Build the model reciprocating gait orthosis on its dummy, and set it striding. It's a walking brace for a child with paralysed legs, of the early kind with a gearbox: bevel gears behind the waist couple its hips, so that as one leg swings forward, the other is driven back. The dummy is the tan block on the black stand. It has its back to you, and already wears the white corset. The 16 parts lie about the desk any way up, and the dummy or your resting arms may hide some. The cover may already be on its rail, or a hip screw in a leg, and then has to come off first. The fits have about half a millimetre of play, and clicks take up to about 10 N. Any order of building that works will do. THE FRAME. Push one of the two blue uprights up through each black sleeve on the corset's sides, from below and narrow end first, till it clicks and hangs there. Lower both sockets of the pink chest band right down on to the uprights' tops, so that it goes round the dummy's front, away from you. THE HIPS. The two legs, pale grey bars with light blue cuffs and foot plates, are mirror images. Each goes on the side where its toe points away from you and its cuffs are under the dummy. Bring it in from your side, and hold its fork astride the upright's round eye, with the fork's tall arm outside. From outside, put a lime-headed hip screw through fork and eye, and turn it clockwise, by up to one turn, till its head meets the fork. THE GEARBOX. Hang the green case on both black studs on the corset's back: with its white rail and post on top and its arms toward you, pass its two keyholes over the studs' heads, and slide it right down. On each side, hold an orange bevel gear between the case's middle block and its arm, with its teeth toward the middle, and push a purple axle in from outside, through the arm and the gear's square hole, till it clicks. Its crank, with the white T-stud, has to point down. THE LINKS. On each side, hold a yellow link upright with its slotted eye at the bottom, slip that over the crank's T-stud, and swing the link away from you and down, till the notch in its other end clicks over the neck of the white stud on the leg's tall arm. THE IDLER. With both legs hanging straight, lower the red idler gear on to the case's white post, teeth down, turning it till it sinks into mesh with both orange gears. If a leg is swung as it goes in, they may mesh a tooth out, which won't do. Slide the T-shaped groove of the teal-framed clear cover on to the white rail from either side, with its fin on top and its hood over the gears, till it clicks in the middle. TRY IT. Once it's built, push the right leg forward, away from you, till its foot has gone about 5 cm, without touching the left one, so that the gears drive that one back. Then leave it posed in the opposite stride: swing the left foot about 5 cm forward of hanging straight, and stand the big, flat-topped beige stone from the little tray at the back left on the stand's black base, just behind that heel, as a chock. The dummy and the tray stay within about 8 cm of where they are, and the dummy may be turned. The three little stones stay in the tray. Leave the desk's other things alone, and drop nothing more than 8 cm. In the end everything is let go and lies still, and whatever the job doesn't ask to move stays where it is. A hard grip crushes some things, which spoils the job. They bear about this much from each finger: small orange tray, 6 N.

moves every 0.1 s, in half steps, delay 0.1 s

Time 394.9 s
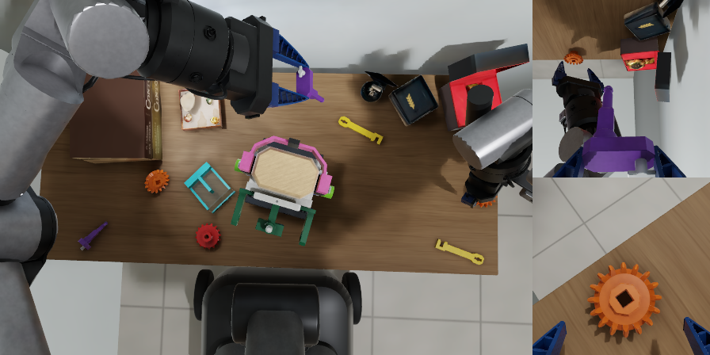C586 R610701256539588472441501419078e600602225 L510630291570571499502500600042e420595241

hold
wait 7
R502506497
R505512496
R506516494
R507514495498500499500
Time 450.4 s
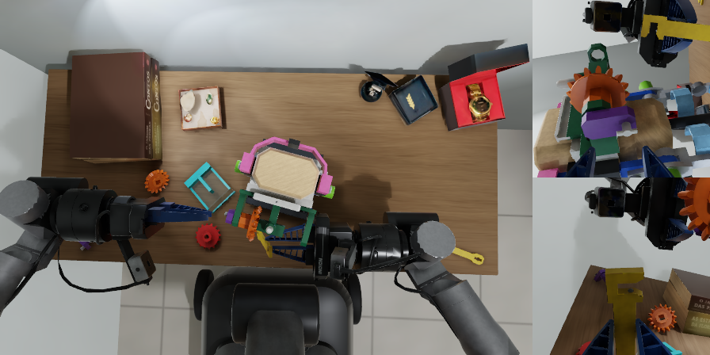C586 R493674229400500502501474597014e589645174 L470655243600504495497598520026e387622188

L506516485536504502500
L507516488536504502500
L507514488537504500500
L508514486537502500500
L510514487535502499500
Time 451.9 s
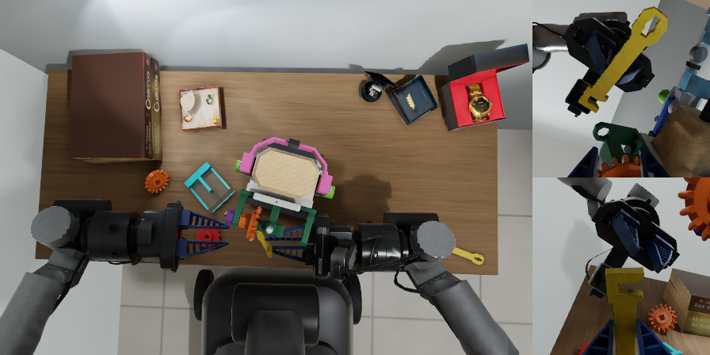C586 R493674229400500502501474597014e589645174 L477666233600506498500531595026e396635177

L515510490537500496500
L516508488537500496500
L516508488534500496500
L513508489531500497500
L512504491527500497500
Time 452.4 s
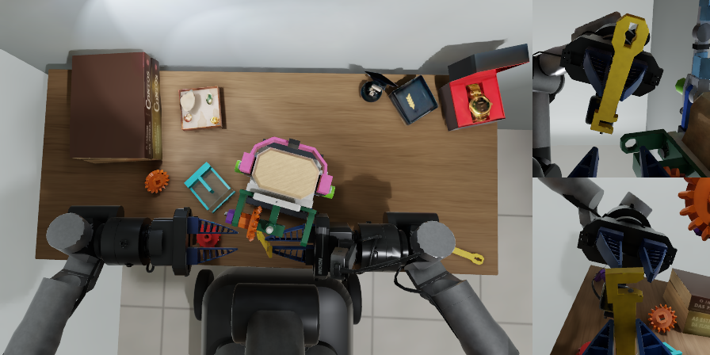C586 R493674229400500502501474597014e589645174 L481669230600503499501497600026e401639174

L511504493521500496500
L506502497511500497500
L505502496510500499500
L507500495517502498500
L510500494518502496500
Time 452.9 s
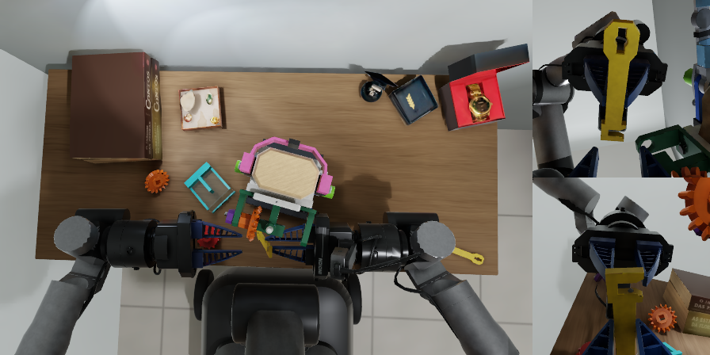C586 R493674229400500502501474597014e589645174 L483670228600501499501482598026e403641173

L509502496517500498500
L506502497510500499500
hold
hold
hold
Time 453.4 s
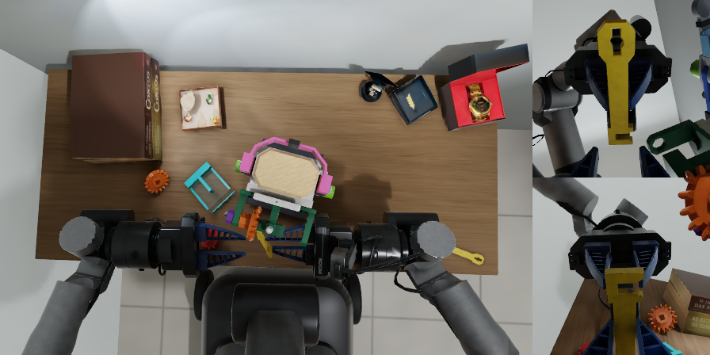C586 R493674229400500502501474597014e589645174 L484670228600500499501474597026e405642172

hold
L516500500
L530502501
L528500500
L522500501
L520500502
L519498499
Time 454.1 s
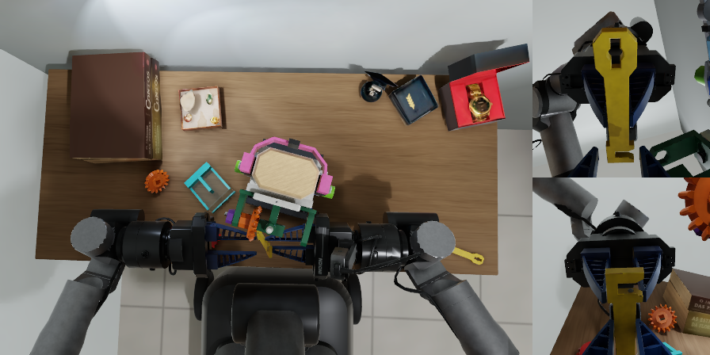C586 R493674229400500502501474597014e589645174 L490670228600500499501474597026e407644172

L514498499
L510500499
L509500500
L512500500
L512498500
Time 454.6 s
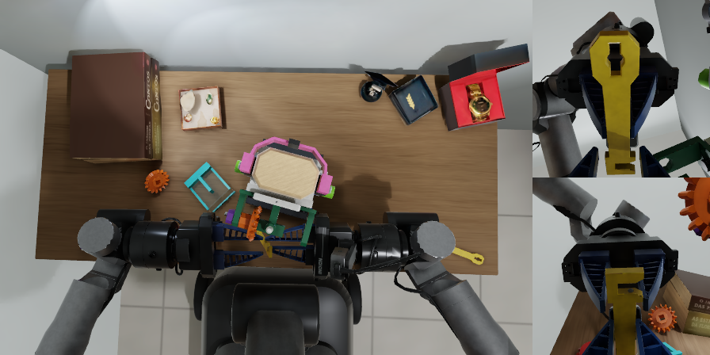C586 R493674229400500502501474597014e589645174 L492670228600500499501474597026e408644172

L512498500
L506500501
L504500500
L502498501502500501474
L502500501502500501474
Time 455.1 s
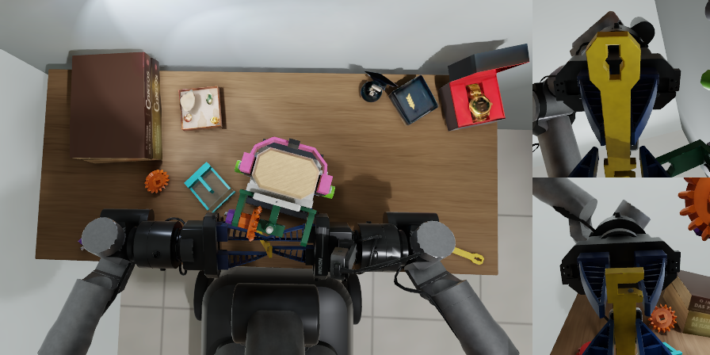C586 R493674229400500502501474597014e589645174 L494670228600500499501473596013e408645172

L500500500500500500487
L500500500500500500487
L500500500500500500487
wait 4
R500500500500500500514
R500500500500500500513
R500500500500500500510
hold
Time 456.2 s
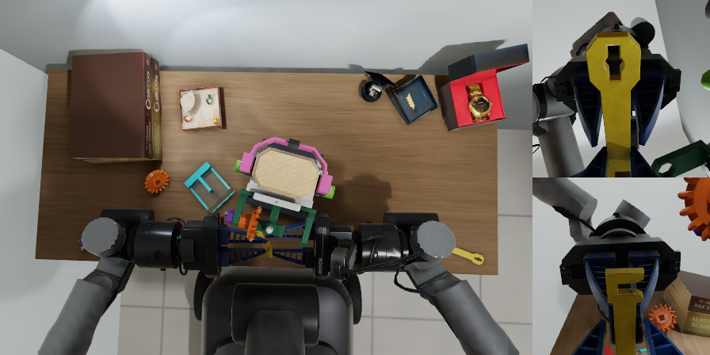C586 R493674229400500502501474597025e589645174 L494670228600500499501473596013e408645172

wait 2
R509500500
R516500500
R522500501
R520502502e524486507
R517502503e526484510
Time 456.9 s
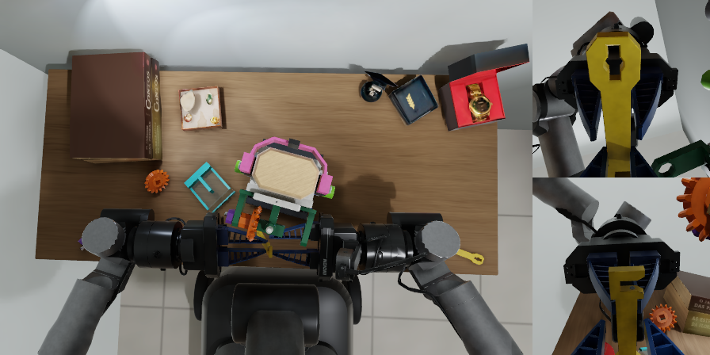C586 R496674229400499502502474597025e590644174 L494670228600500499501473596013e408645172

R516504500
R515502502
R515502502
R514500503
R514500503e519486506
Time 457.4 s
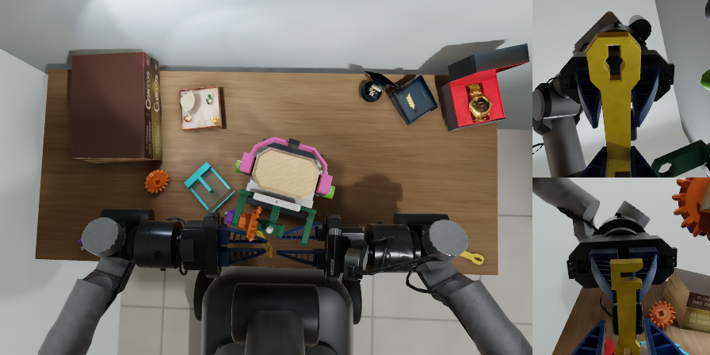C586 R499674229400500501501474597025e594642175 L494670228600500499501473596013e408645172

R513502501e520486509
R512504500
R511502501
R512502502
R512500502
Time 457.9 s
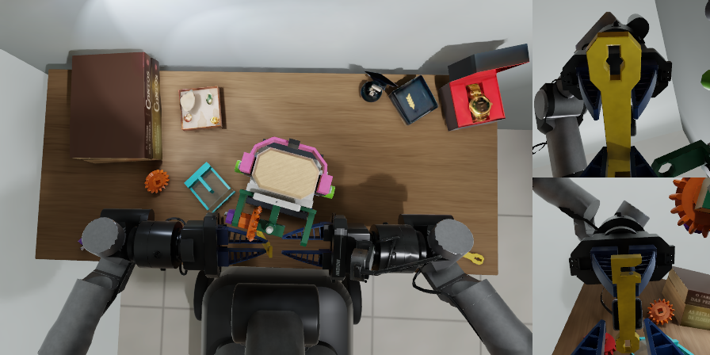C586 R502674228400500501501474597025e596640176 L494670228600500499501473596013e408645172

R514500503
R514500503
R514502503e515488506
R511502501e515488506
R504504500
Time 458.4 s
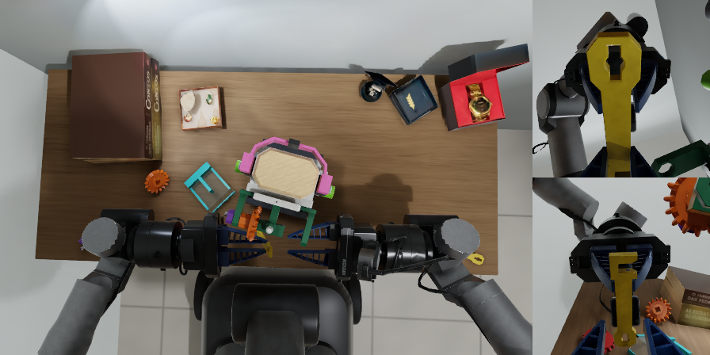C586 R504674229400500501501474597025e598639177 L494670228600500499501473596013e408645172

hold
hold
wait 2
R509492508504498498500e510492506
R531466522517490491500e527474525
R556428539534480485500e547450547
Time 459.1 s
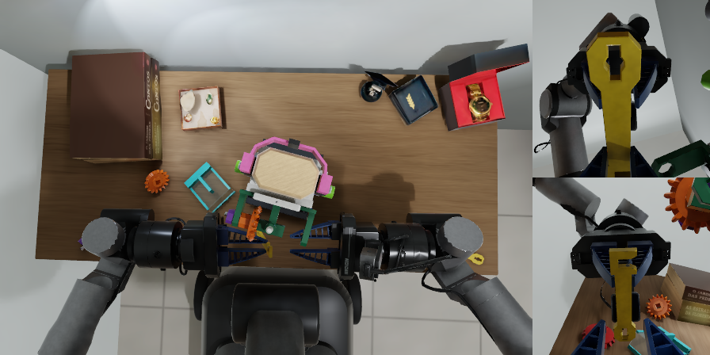C586 R507672230400503498498471596025e602634181 L494670228600500499501473596013e408645172

R575398550548470477500e559424566
R586378547555462467500e563398575
R590366540563458458500e561376571
R593364527566458448500e553358557
R589372514565462443500e540352539
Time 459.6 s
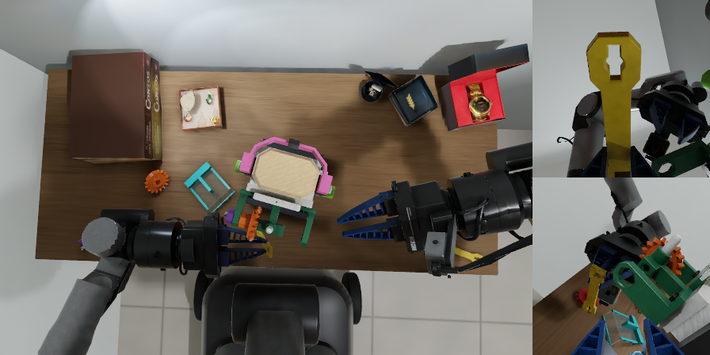C586 R529642239412541476454439564025e615610194 L494670228600500499501473596013e408645172

R582388505559468441500e527362518
R573408500549476445500e514380503
R558428499538484457500e508408493
R536458497524492474500e502444492
R513484501510496490500e500478496
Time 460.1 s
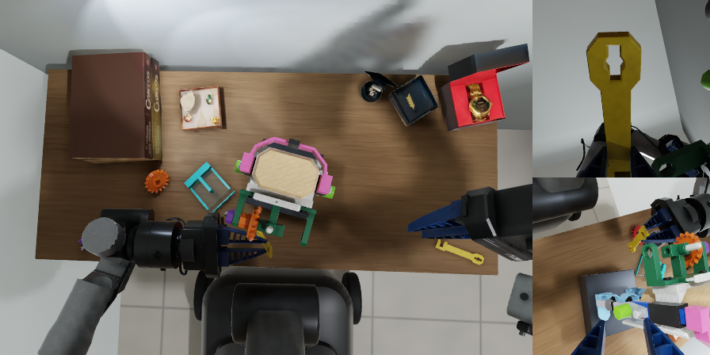C586 R546621239441579484421447530025e620584197 L494670228600500499501473596013e408645172

R504498500
hold
hold
hold
R498500503e498502503
R489500515503498502500e496514516
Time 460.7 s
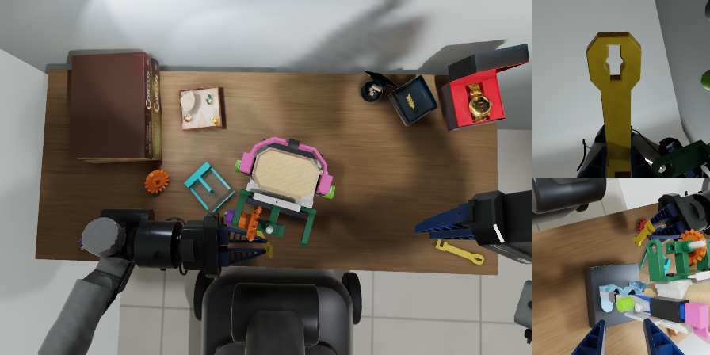C586 R546621239443580485419448529025e619583198 L494670228600500499501473596014e408645172

R475500527508494507500e488530533
R458498538510488510500e480542551
R439496546513482514500e467548571
R419494550514478512500e449546586
R399492548515474511500e432538599
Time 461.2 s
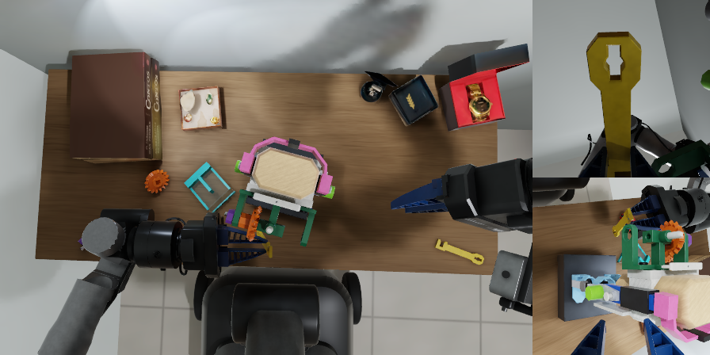C586 R534621250438577485422440515025e611590212 L494670228600500499501473596014e408645172

R380490542517468507500e412524606
R366490530519464499500e392508609
R356490515520460493500e375490604
R351490498522458490500e364474590
R357492488524458482500e357462573
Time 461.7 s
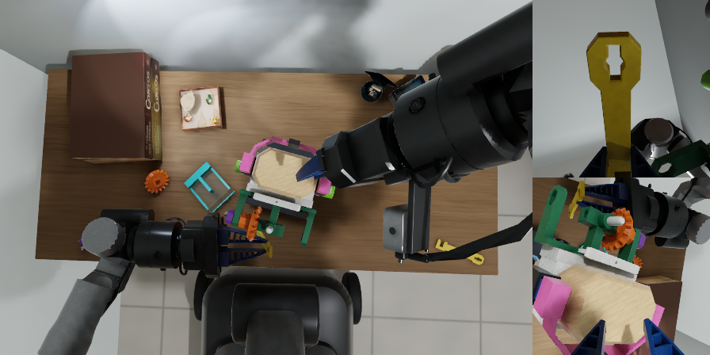C586 R501620257445581480421442479025e586592235 L494670228600500499501473596014e408645172

R369496479526462478500e358452553
R383500471528464479500e368450533
R407504470526470478500e384454517
R425506474524476479500e400460506
R447506479519482483500e427468500
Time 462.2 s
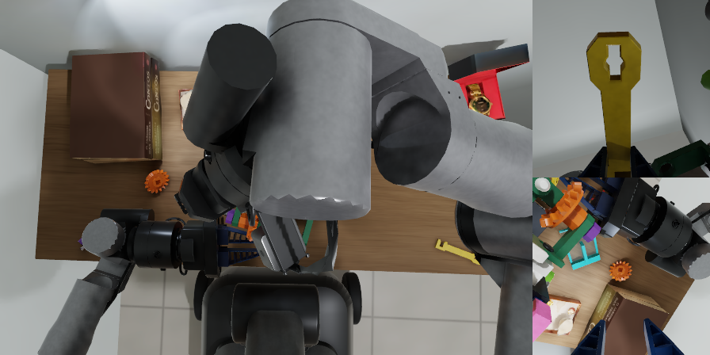C586 R474621251468594487423466446025e557583244 L494670228600500499501473596014e408645172

R470504488512490491500e458482497
R489500496504496498500e485494498
hold
hold
R498500496
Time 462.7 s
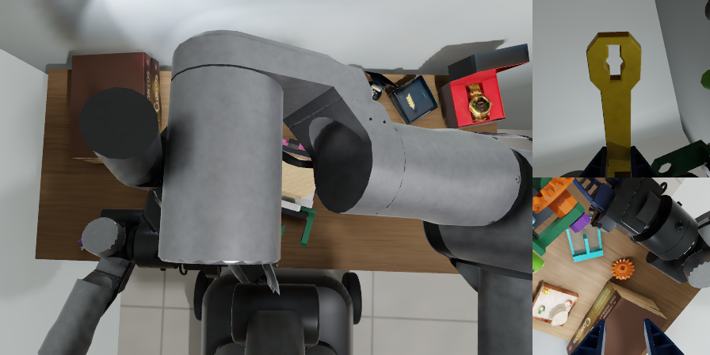C586 R471621250472596491424472441025e549580244 L494670228600500499501473596014e408644173

R498500496
L473486503493506496490
L446474506484510491490
L433472513482512492490
L461484508490508497490
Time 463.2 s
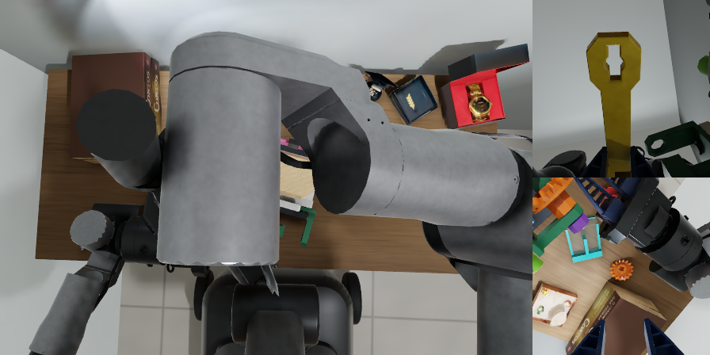C586 R470621250472596491424472441025e549580244 L485666228600494493506483598013e406643178

L454466520489510491490
L432440526478516483490
L434426548480518482490
L449420554483520481490
L481412558492520477490
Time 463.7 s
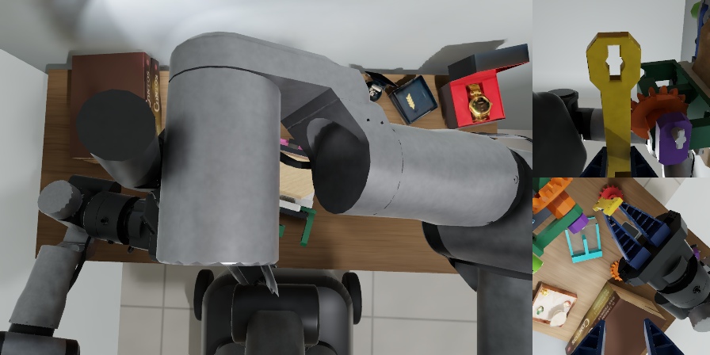C586 R470621250472596490424472441025e549580244 L471650237596478481519497598013e404640191

L507412557499520474490
L513448533501514482490e522486563
L506486510500504496490e502488524
L500504500
hold
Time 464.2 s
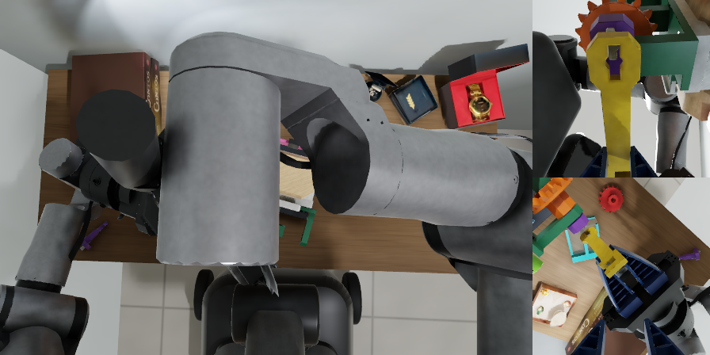C586 R470621250472596490424472441025e549580244 L472639244590467473527495596013e408637205

hold
hold
L503500499
L507500499497500501490
L509500500495500502490
L509500500
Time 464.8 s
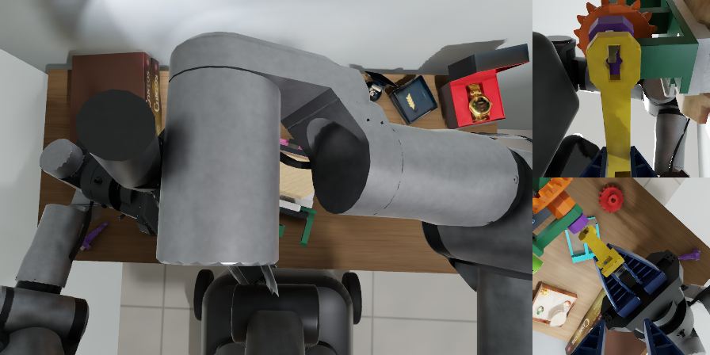C586 R470621250472596490424472441025e549580244 L473639244591467474527497596013e408637205

L505500498e489490503
Le489490503
hold
hold
hold
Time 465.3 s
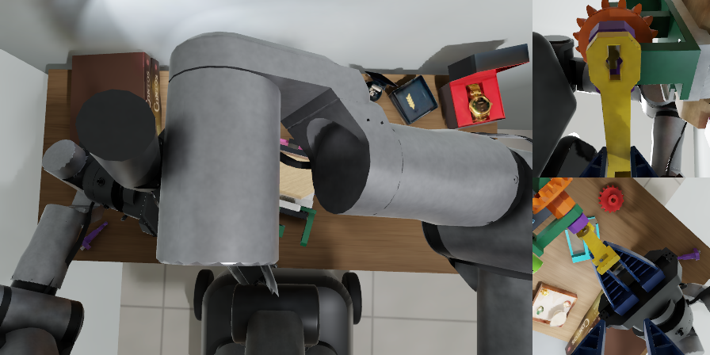C586 R470621250472596490424472441025e549580244 L474640244591467474527498596014e407636205

L503498499
L503498499
L504500498
L505500498
L506500497e490490501
L508500498e487490502
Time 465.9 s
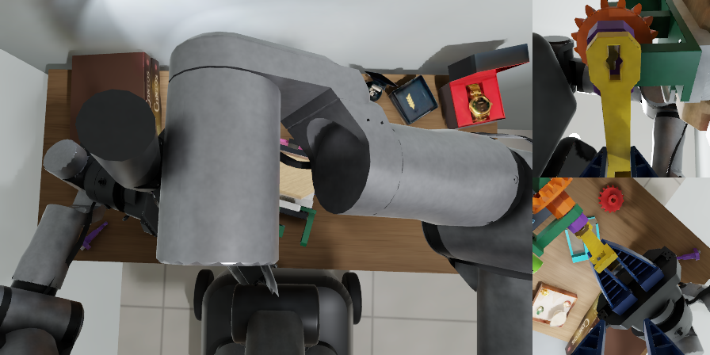C586 R470621250472596490424472441025e549580244 L475639244591467474526497596014e406636205

L509500496
L509500496
L504500498
hold
hold
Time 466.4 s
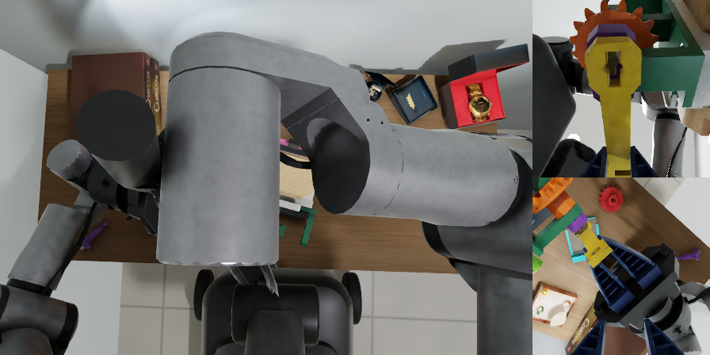C586 R470621250472596490424472441025e549580244 L476639243591467474527498596014e406635205

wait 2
L498500499
L497500498
L496502500500500496490
L494502499
L497500501500498496490
L496498500501498494490
L496500500499500493490
hold
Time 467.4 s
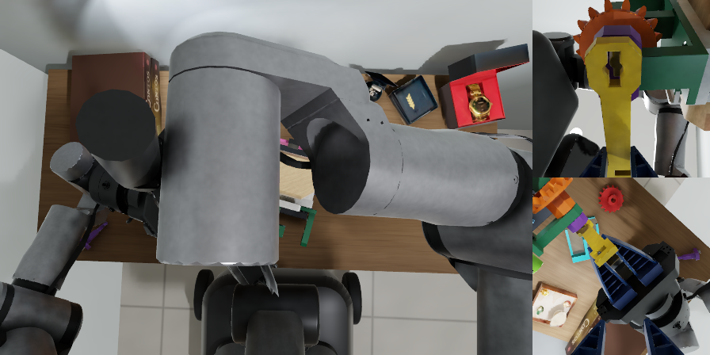C586 R470621250472596490424472441025e549580244 L474640243589463474526496596014e407636205

hold
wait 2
L499496502
L499496502504500498490
L502498501
L504500500
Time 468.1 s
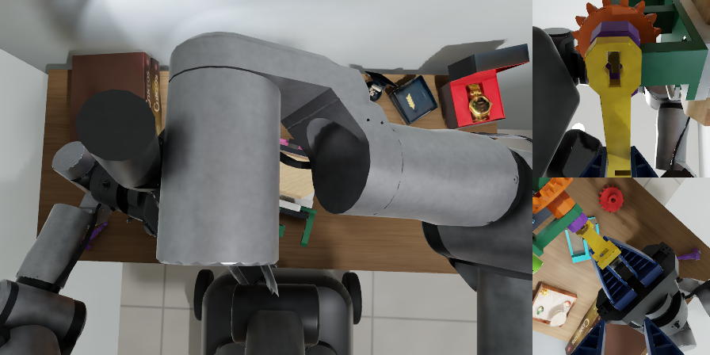C586 R470621250472596490424472441025e549580244 L474639243589462474526494596014e408637206

L505500498
L505500498
L505500498
L505500498
hold
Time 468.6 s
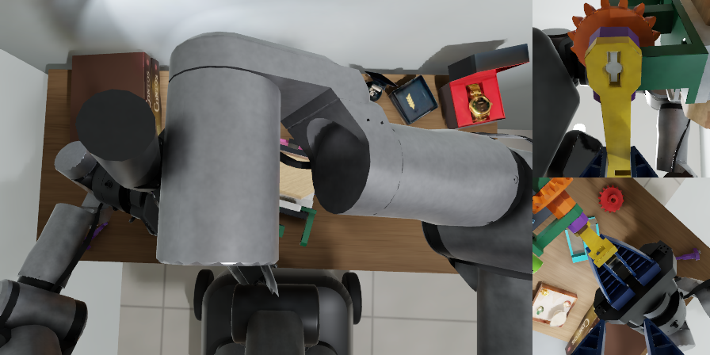C586 R470621250472596490424472441025e549580244 L476639243589462473526494596014e408637206

hold
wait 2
L503502499501500503490
L504500498504500505490
L505500496507500504490
L504500498507498504490
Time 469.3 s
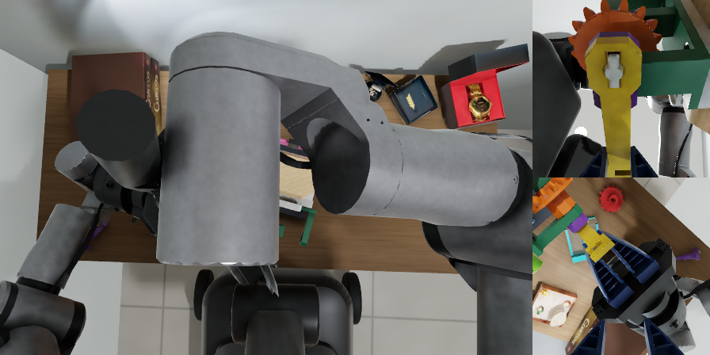C586 R470621250472596490424472441025e549580244 L477639242589464472527492596014e407636205

L504500498504498505490
L504500498504500505490
L504500505492500507490
L505500512480500507490
L503500511481500505490
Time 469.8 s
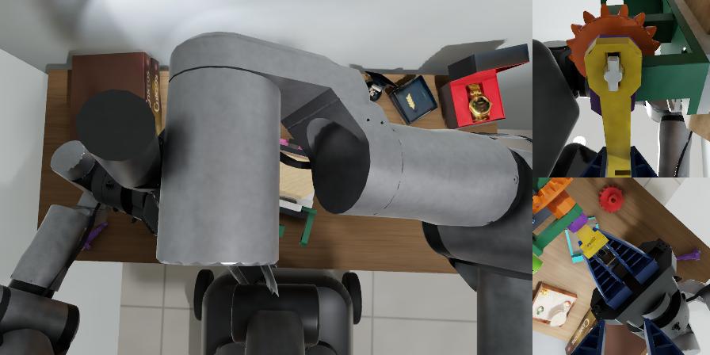C586 R470621250472596490424472441025e549580244 L478639243591467475526498596013e405635204

L502500505489500503490e492492502
L501500507489500503490
L502502508485500506490
L503500511483500506490
L503500511483500506490
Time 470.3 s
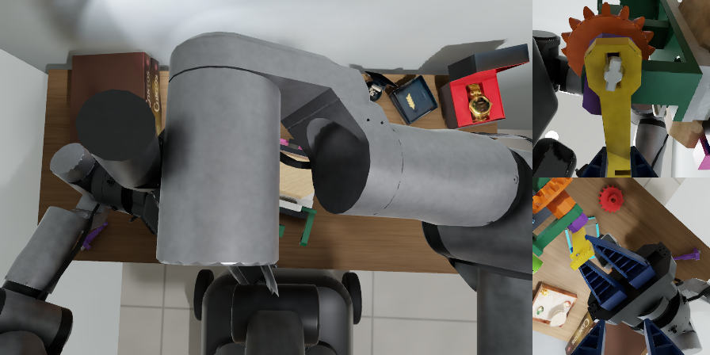C586 R470621250472596490424472441025e549580244 L479639246592468479526513596013e404634204

L502502505491500504490
hold
hold
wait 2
L501502510484500505490
L504504518467500509490
